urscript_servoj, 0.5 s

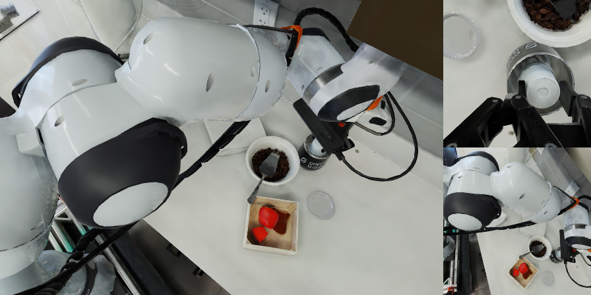R joints -5 36 -9 -89 6 123 -1, 677 -148 133, -3 1 -100, 28 96 0, 38. Camera 242 -236 820, 29 33 -90, 75 -66 0
servoj([-0.0859, 0.6267, -0.1603, -1.5585, 0.1129, 2.1470, -0.0114])
rq_move(141)

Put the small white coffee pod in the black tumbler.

servoj([-0.0875, 0.6427, -0.1543, -1.6127, 0.1238, 2.2478, -0.0287])
rq_move(254)
